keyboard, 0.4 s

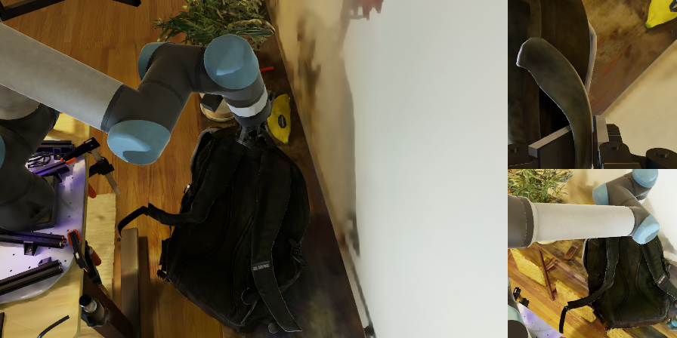R 15 647 553, 18 93 32, 49 -36 79, 5. Camera 1333, 0 82 57, 100 0 0

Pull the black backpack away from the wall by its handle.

> d2 f3 w3 x5
